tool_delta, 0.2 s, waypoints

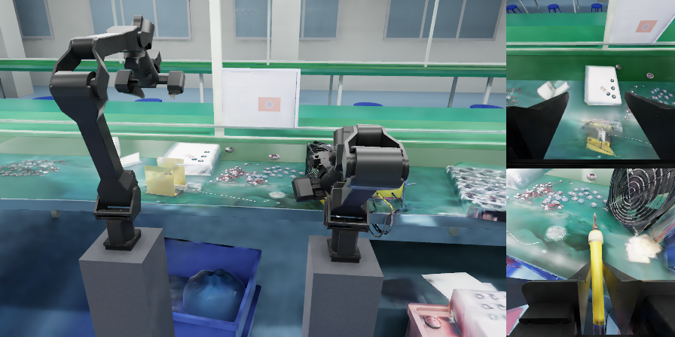R 183 429 862, -17 69 70, 97 -2 26, 14. L -281 189 1033, 4 67 74, 100 1 -6, 86. Camera 462, 0 38 93, 100 0 0

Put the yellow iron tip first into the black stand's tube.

R497500494500500500486 L500500500500500500500
